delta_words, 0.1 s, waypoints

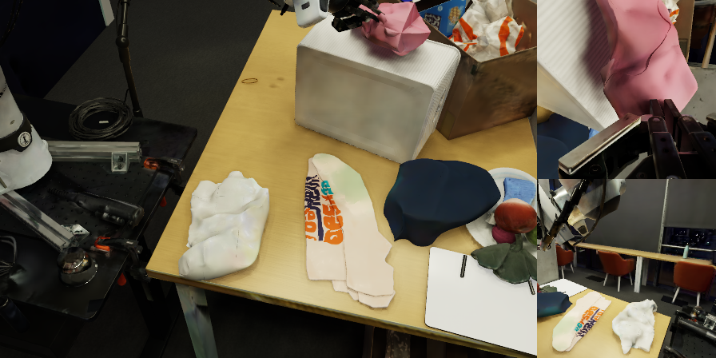R 235 468 929, 79 53 31, 49 -85 20, 9. Camera 866, 0 73 68, 100 0 0

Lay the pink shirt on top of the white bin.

R left 17 down 13 near 1 ccw 2 close 9
